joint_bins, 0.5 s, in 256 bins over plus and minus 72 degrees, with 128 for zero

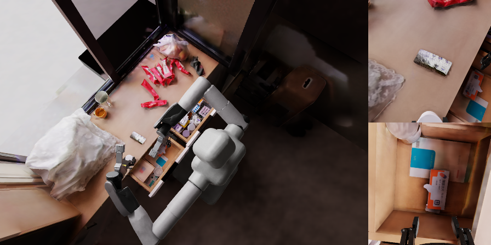R joints 110 5 -111 -95 84 58 24, 312 101 175, -2 15 -99, 99 11 0, 55. L joints -63 86 54 -106 -38 51 -66, 408 311 264, 28 -41 -87, -82 -57 0, 46. Camera 62 206 1534, 17 -22 -96, -79 -61 0

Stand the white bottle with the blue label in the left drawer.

145 174 106 95 71 72 175 172 134 138 134 103 123 107 129 126
